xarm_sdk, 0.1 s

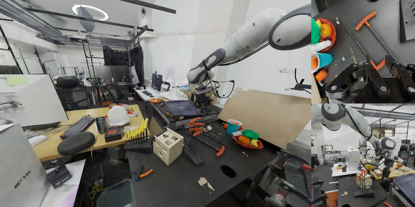R 607 -212 242, -40 1 -92, 61 75 -25, 35. Camera 324 529 564, 71 -61 -35, -65 -76 1
arm.set_servo_cartesian([606.6, -211.6, 242.4, -164.5, -17.8, 136.4])
arm.set_gripper_position(345)

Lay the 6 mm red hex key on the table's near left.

arm.set_servo_cartesian([604.5, -183.9, 274.4, -158.1, -15.4, 121.6])
arm.set_gripper_position(340)
